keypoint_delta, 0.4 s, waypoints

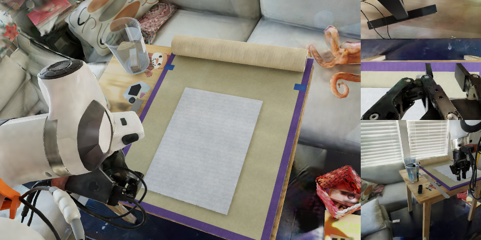R -281 661 256, -6 97 -23, -93 3 36, 37. Camera 724, -19 82 54, 97 22 0

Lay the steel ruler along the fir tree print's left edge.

R419497487510507531504504539
